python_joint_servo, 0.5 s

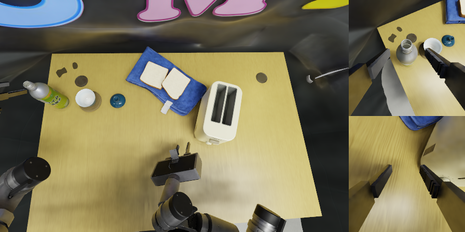R joints 121 -125 -143 -63 -36 102 32, 333 -5 62, 60 -29 -75, 16 -87 46, 43. L joints -134 -81 59 -96 -16 116 47, 533 541 227, 54 -25 -81, -43 -90 0, 56. Camera 303 73 731, 23 -7 -97, -5 -100 6
right.servo_j([2.110, -2.186, -2.496, -1.101, -0.627, 1.780, 0.562])
right.gripper.move(0.043)
left.servo_j([-2.344, -1.419, 1.035, -1.670, -0.276, 2.030, 0.820])
left.gripper.move(0.056)

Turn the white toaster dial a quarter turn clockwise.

right.servo_j([2.070, -2.187, -2.508, -1.005, -0.759, 1.842, 0.728])
right.gripper.move(0.042)
